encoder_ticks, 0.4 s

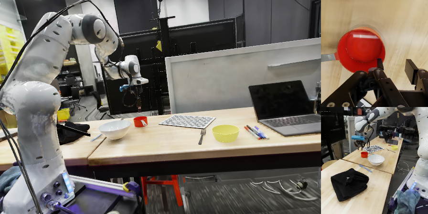R joints -13 32 15 -97 -12 127 66, 673 -10 87, -2 -2 -100, 86 50 -2, 40. Camera -378 -590 367, 90 37 -23, 35 -93 -12
1896,2416,2216,946,1909,3496,2800,40

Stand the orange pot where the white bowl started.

1896,2392,2218,922,1910,3479,2804,40
